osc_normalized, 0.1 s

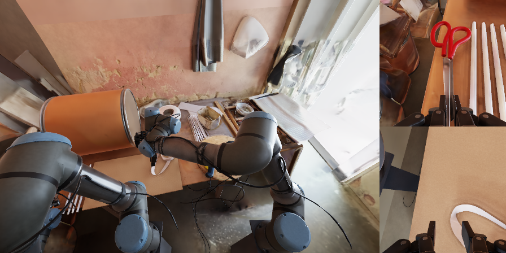R 349 296 142, -38 12 -92, 89 34 -32, 38. L 175 819 50, 63 22 -74, 34 -94 0, 11. Camera -104 74 911, 69 0 -72, -1 -100 -1

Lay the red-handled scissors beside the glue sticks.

[0.131, -0.106, -0.112, -0.056, -0.141, -0.045, 0.14, 0.000, 0.000, 0.000, 0.000, 0.000, 0.000, 1.00]
